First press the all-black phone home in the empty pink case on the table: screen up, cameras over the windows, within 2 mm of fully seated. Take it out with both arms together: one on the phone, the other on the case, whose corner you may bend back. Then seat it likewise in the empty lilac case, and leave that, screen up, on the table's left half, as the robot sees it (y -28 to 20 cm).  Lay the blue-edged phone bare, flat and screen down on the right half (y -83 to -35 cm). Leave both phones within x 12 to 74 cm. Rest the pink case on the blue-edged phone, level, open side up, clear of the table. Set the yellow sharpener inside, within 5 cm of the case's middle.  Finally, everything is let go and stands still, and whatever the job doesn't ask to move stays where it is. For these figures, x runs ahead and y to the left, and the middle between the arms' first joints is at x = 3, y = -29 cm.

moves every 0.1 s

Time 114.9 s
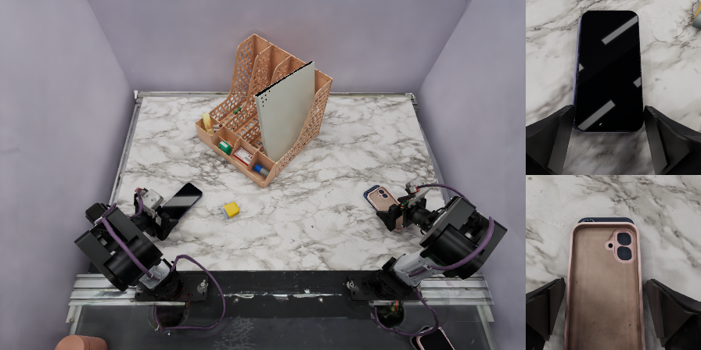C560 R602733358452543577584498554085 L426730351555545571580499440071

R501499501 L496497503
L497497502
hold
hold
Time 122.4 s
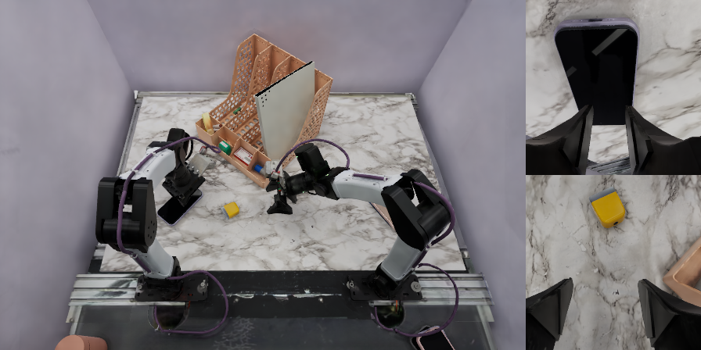C560 R500721355413549493492501600068 L436730361503600507577502437033

R464497499503489500500 L493502506503497505500
R466499498503488500500 L493504506503497504500
R464498497502487500500 L493506506503497504500
R455496496502485501500 L494508506503497504500
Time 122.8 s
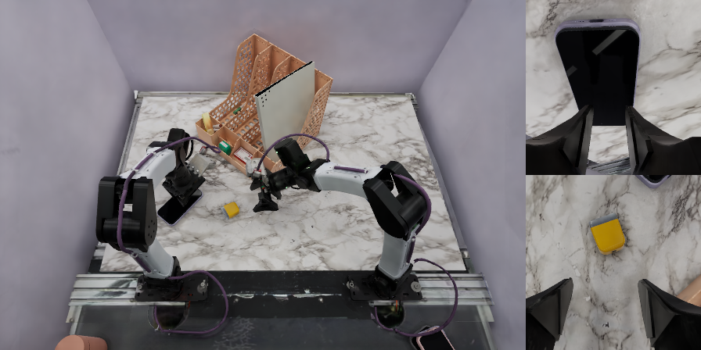C560 R488721356415550484482500598068 L436730362503600507577503437033

R463496494502487501500 L494507505503497504500
R465500491501486501500 L494509504503497504500
R465504492501485500500 L493512503503497504500
R472503495501488501500 L493512502502497504500
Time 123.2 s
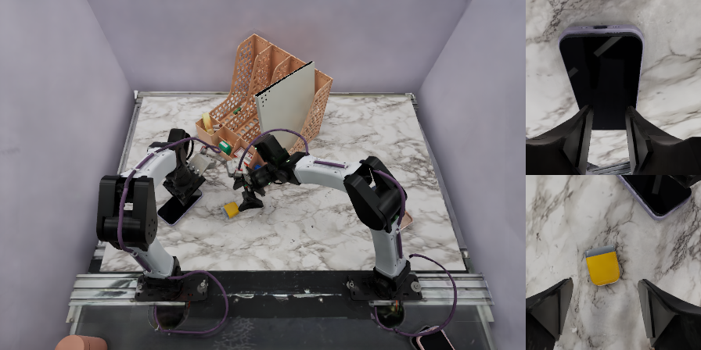C560 R476721356417550475470499595068 L436731363503600509577503437033

R482512493501491501500 L494513501502497504500
R496519490500495500500 L494513502502497504500
R498514494500497501500 L494517502502497504500
R498511495500497502500 L494520501502497504500
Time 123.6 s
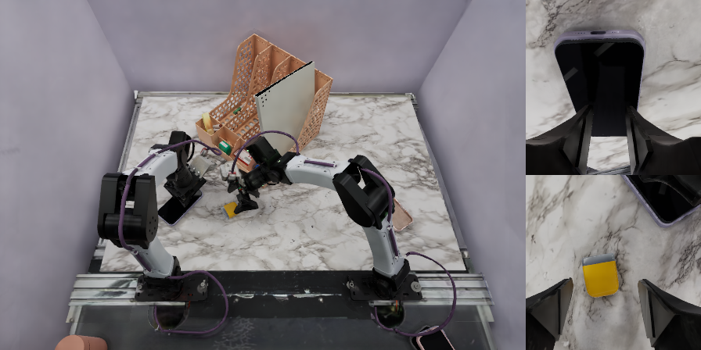C560 R474726355419551471466500594068 L436734363502600508577503437033

R498505495501498502500 L493525502502497504500
R498502496501498503500 L493527502503497504500
R498502495501498502500 L494527503503497504500
R498502495501498502500 L494527502502497504500
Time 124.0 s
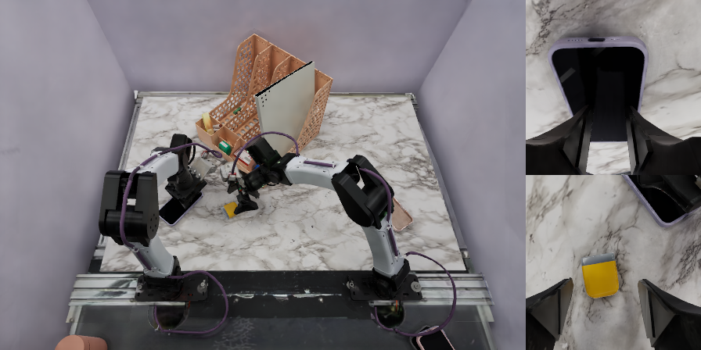C560 R474726355419551471466500594068 L436737363502600508577504437033

R498501496 L494527502502497504500
R498500497 L494527502502497503500
R499499498 L494524502502497503500
L494522502502497503500
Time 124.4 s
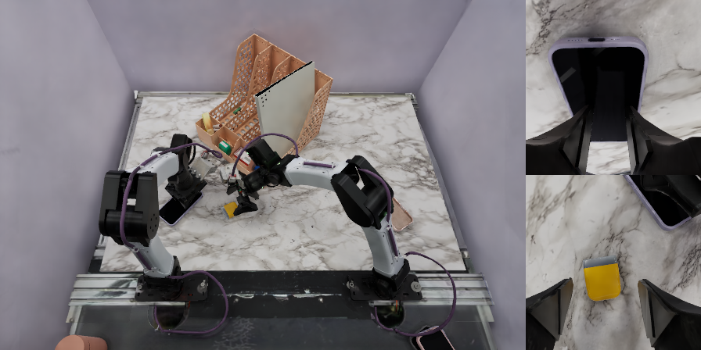C560 R474727354419550470465499593068 L436737363502600508577504437033

L494512502502497503500
L494502502502497503500
L494493502502497503540
L494483501502497503540
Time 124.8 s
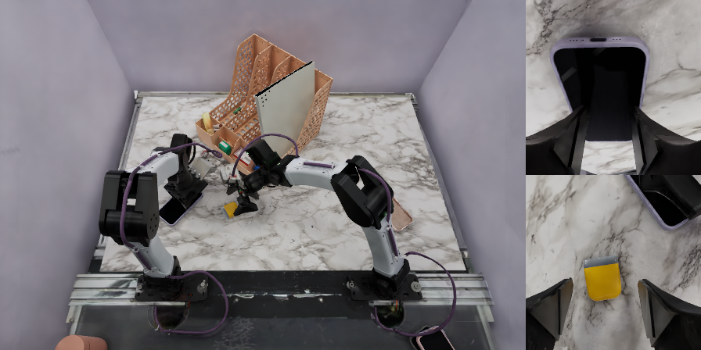C560 R474727354419550470464498593068 L435736363501600509577505437056

L494475500502497503540
L496469498501497502515
L496467500503497502510
L496470501503497502500
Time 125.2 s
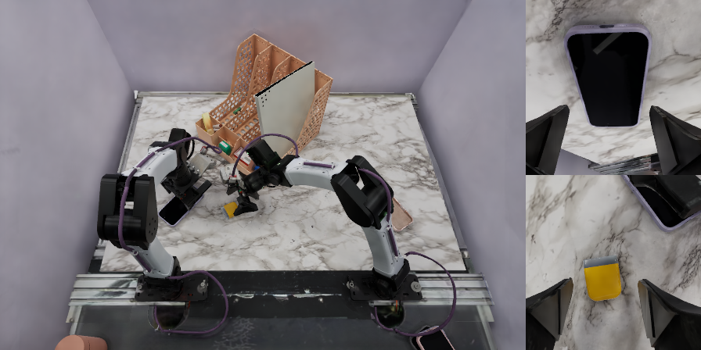C560 R474727354419550470464498593068 L435730363501600508577505437084

L496476500502497502500
L496480499502497502500
L496482500502497502500
L496482500503497502500
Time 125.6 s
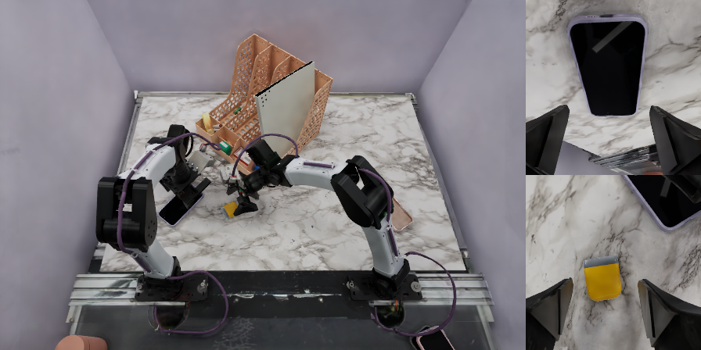C560 R474727354419550470464498593068 L435726362501600507577504437084

L496481502504497502500
L496481502504497502500
L496483503504497502500
L496486503504497502500
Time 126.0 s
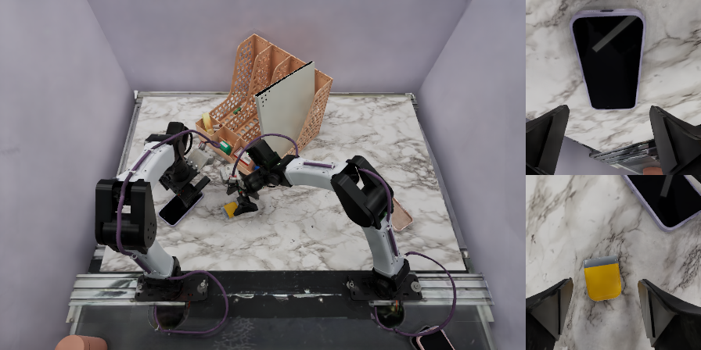C560 R474727354419550470464498593068 L435724362501600507577504437084

L496489502504497502500
L496491502504497502500
L496491503504497502500
L496491503504497502500
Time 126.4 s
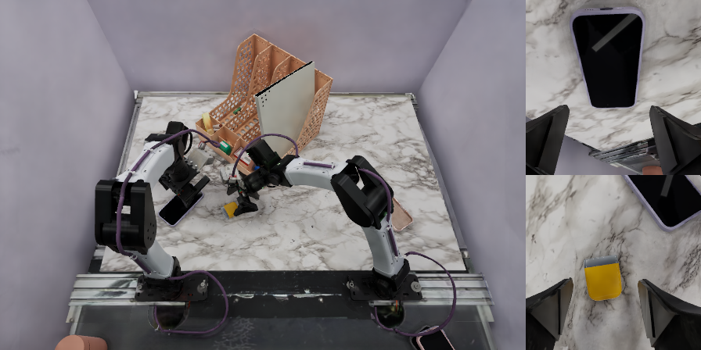C560 R474727354419550470464499593068 L435723362501600507578504437084

L496492503504497502500
L496494503503498502500
L496497502
L497500502
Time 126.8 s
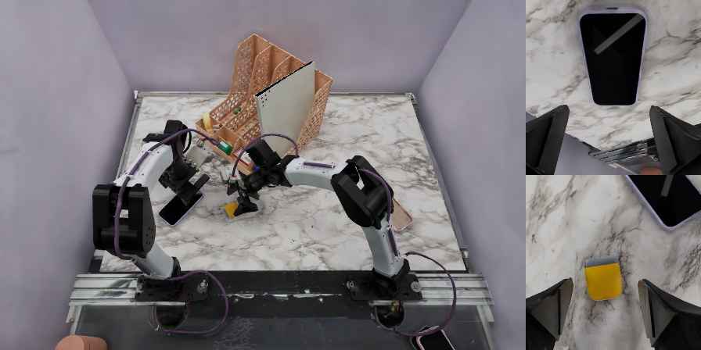C560 R474727354419550470464499593068 L435721363500599510579506438084

L498501501
hold
hold
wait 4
R499503497500495500500
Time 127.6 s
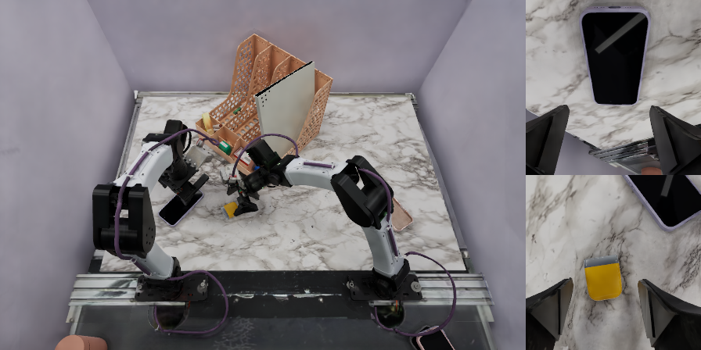C560 R474727354419550470464499593068 L435721363499599510579507439084

R498507494500489500500
R497510493500488500500
R495514494500489501500
R499518493499492499500
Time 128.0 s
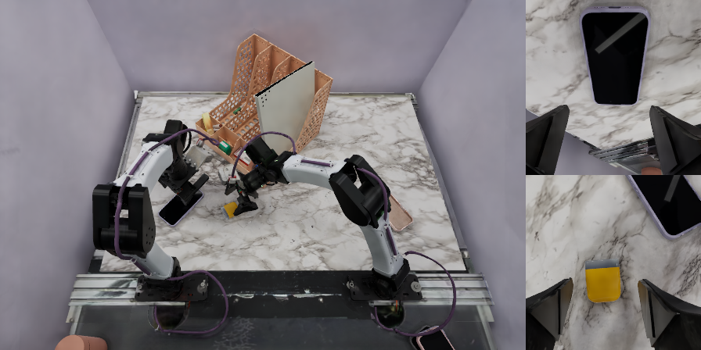C560 R473727353421550464457497590068 L435721363499599510579507439084

R500520494498494499500
R498517496498496500500
R496514498499497500500
R496515499
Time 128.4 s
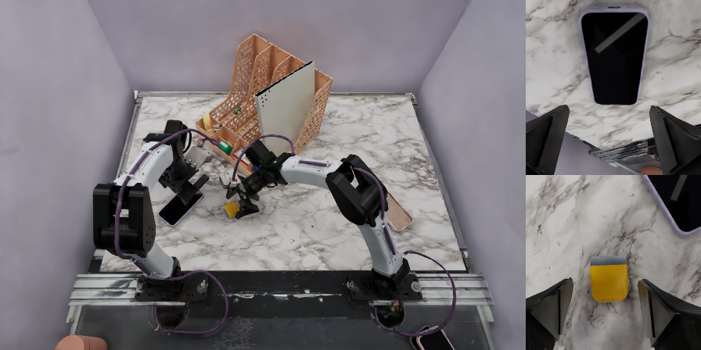C560 R474730352423551462455498589068 L435721363499600510579507439084

R496516499
R496516500
R495514500
R495512500
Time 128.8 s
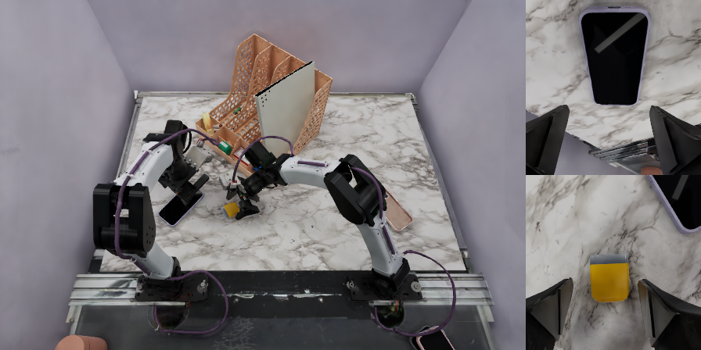C560 R474731352423551461454498589068 L435721363499600510579507439084

R495510500
R495510500
R495510500
R496508500
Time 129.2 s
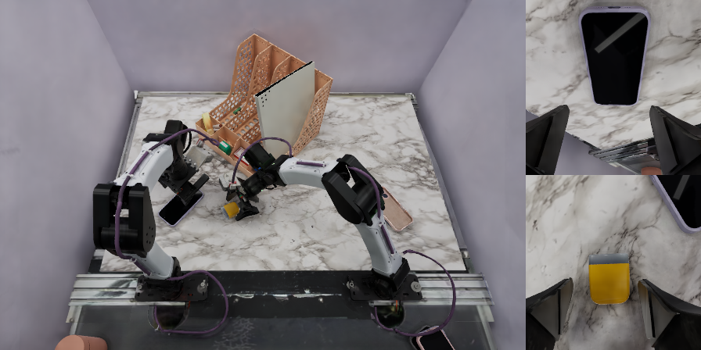C560 R474734352424551461454499589068 L435721363499600510579507439084

R497503500
R497497501
R497495501
R499497501
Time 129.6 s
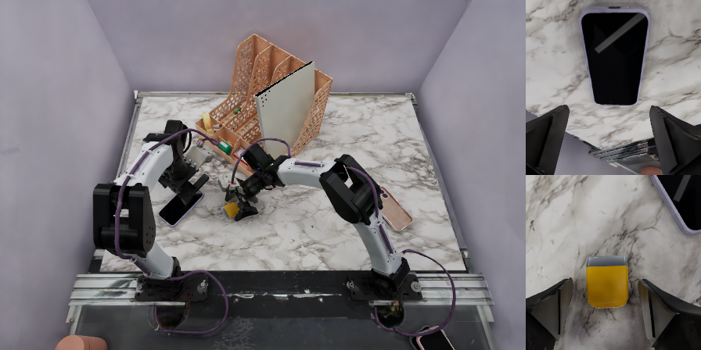C560 R473734352423550460453498588068 L435721363499600510579507439084

hold
hold
hold
R501500500499500500461
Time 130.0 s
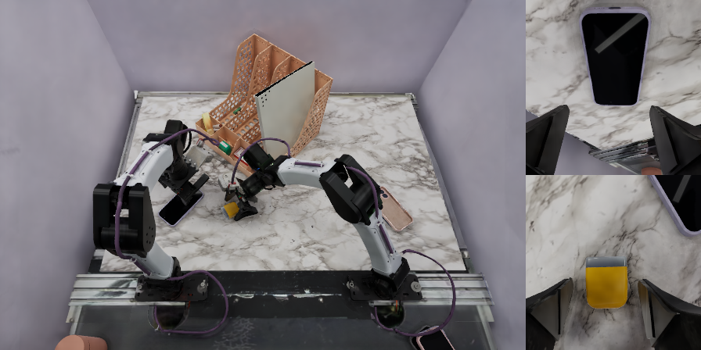C560 R473734352423550460453498588063 L435721363499599510579507439084

R501500500499500500461
R501500500499500500471
R501500500500501500488
R501500500500501500488
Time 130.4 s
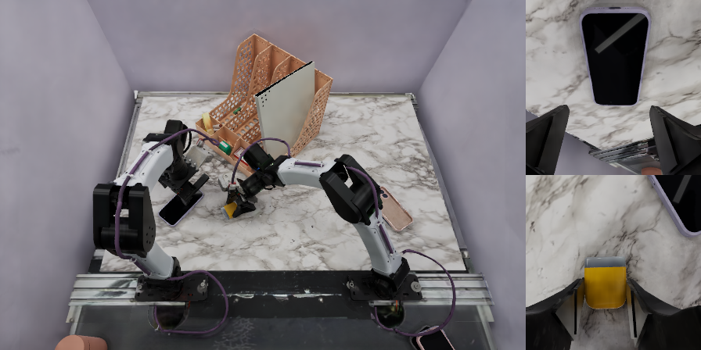C560 R473734352423550460453498588041 L435721363499599510579507439084

R501500500500501500488
hold
R502501499
R502501499
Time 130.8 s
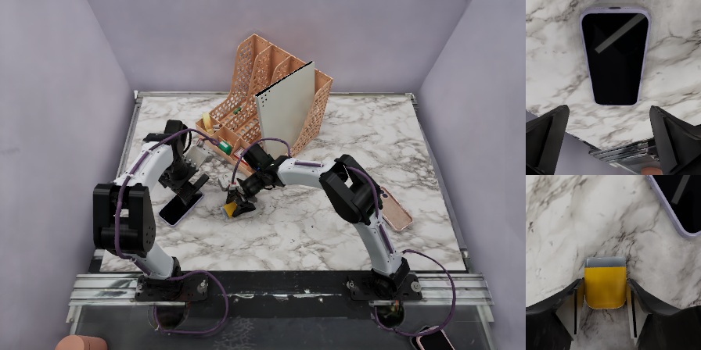C560 R472734352423549460453497588041 L435721363499599510579507439084

R502501499
R502500499
R502500499
R502501499
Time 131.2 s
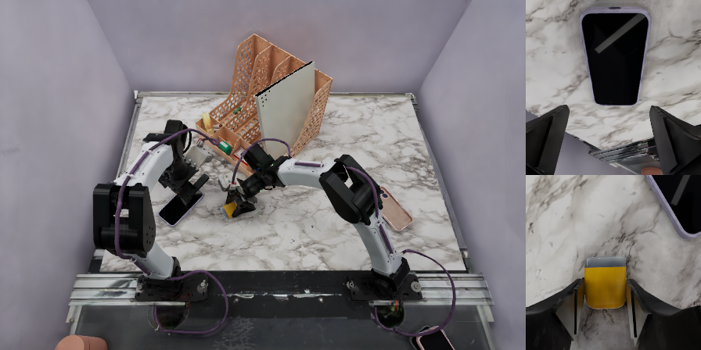C560 R472734352422549460453497588041 L435721363499599510579507439084

R503501500
R503501499
R503501500
R502501500
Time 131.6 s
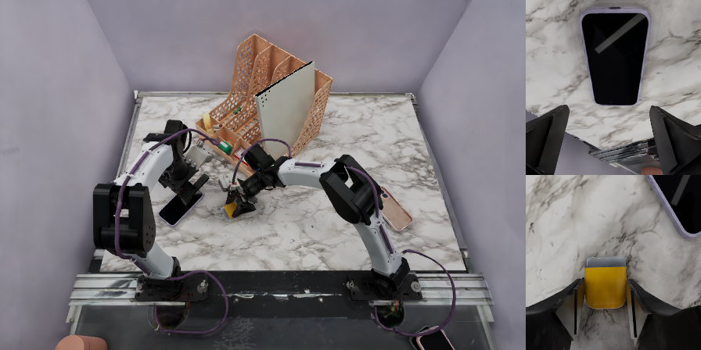C560 R472734352422549460453497588041 L435721363499599510579507439084

R502501500
hold
R501491501
R501481501
R501471501
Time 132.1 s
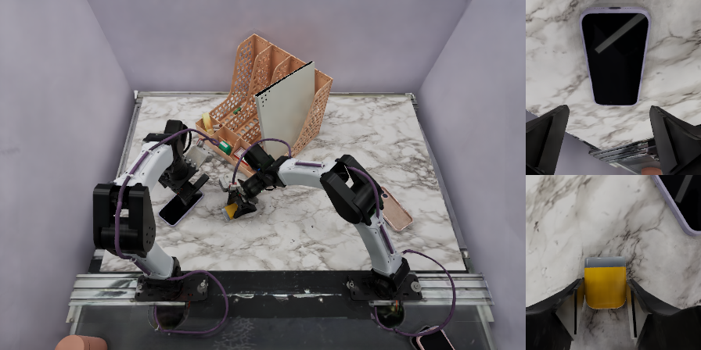C560 R474734351424550459453501588041 L435721363499599510579507439084

R498461503
R495454506503500503490
R493450508504500504490
R508459509504505505490
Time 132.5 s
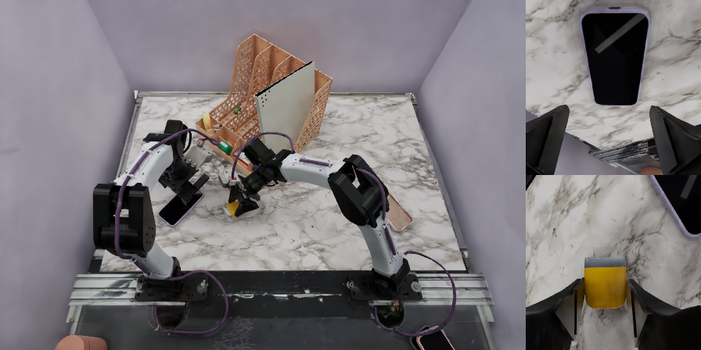C560 R475725350425551459453503588041 L435721363499599510579507439084

R524471509504510504490
R526481508503511504490
R529486513504513504490
R526488518506514505490
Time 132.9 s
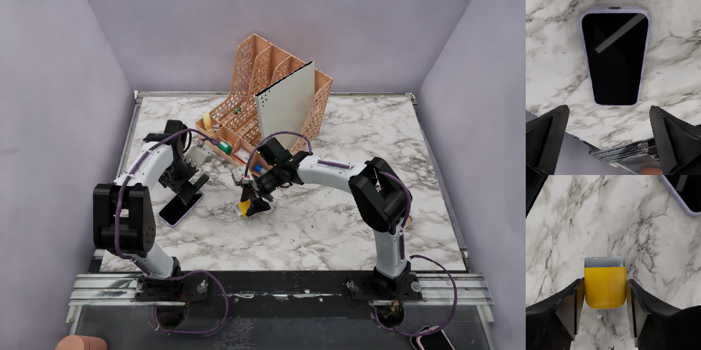C560 R486722348422552465462505592041 L435721363499599510579507439084

R533490515506516505490
R522488516506513505490
R521485518507513506490
R522486519508513506490
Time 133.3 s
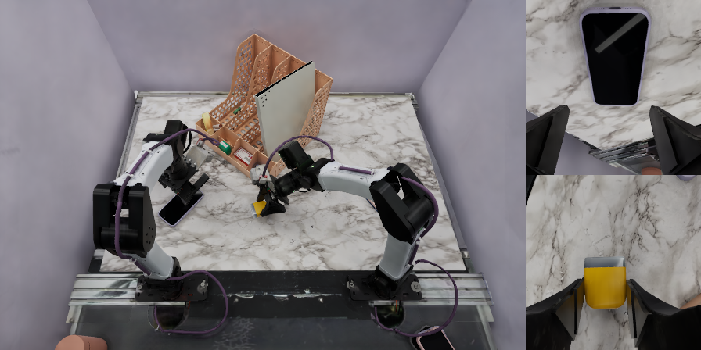C560 R497721348418552476475505597041 L435721363499599510579507439084

R533491516507516505490
R524490516506513505490
R523487519507513505490
R524488519507513505490
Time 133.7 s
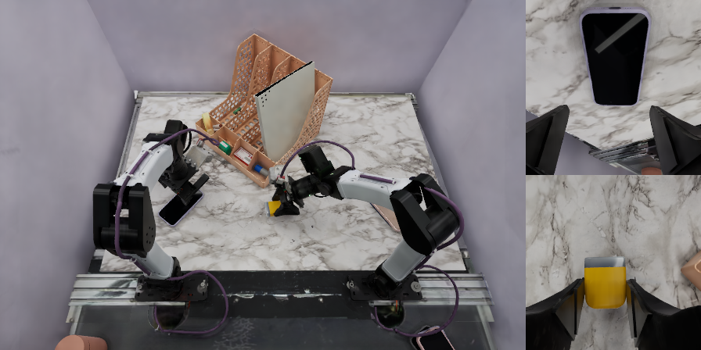C560 R508721349416552488488504599041 L435721363499599510579507439084

R535491515506515504490
R526491515506512504490
R525490516507512504490
R527491516507513503490
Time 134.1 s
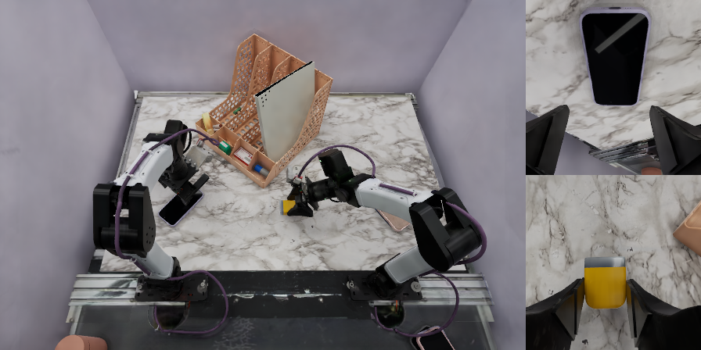C560 R519720349414552499501504600041 L435721363499599510579507439084

R537494514506515503490
R529492516506512502490
R528491516506512502490
R530494513505512502490
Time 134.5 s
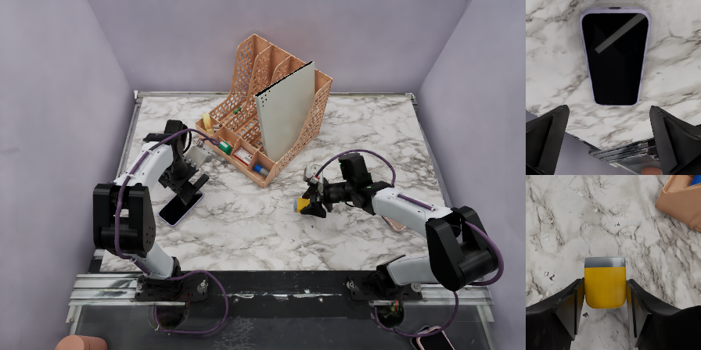C560 R530719351415551512515501599041 L435721363499599510579507439084

R540497509504514501490
R531496510503511501490
R530495509504510501490
R532496507503510501490
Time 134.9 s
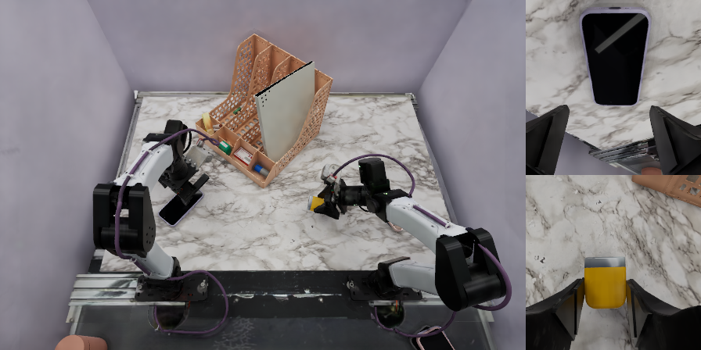C560 R541719352418551525530501595041 L435721363499599510579507439084

R541498505503512501490
R530496506504508501490
R528495504504506502490
R529497502503506502490
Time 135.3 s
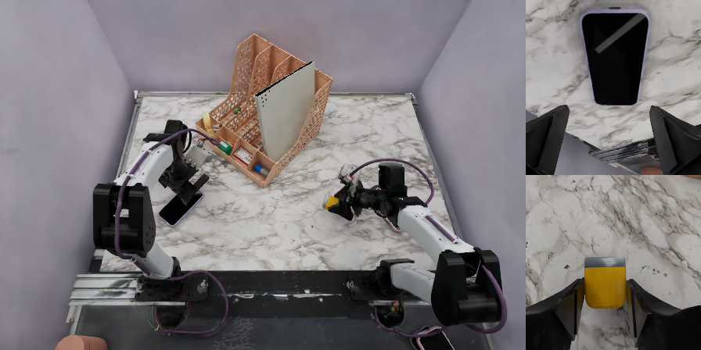C560 R553719353423552538544501590041 L435721363499599510579507439084

R539497502503509502490
R529495503504506501490
R527495502504505501490
R528495501504505502490
